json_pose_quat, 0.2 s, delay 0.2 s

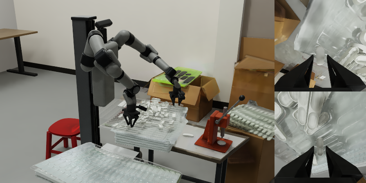R 253 -178 109, -3 -8 -100, 85 -52 2, 34. L 423 279 93, 0 0 -100, -82 -58 -1, 39. Camera 872 -1632 899, -35 87 -34, 93 37 0
{"right": {"position": [0.253, -0.178, 0.109], "rotation": [0.027, 0.871, 0.490, -0.032], "gripper": 0.034}, "left": {"position": [0.423, 0.279, 0.093], "rotation": [0.003, -0.888, 0.461, -0.001], "gripper": 0.039}}

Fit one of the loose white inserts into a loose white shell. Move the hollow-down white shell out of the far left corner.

{"right": {"position": [0.253, -0.178, 0.107], "rotation": [0.023, 0.870, 0.492, -0.031], "gripper": 0.011}, "left": {"position": [0.422, 0.279, 0.091], "rotation": [0.004, -0.888, 0.460, -0.003], "gripper": 0.014}}
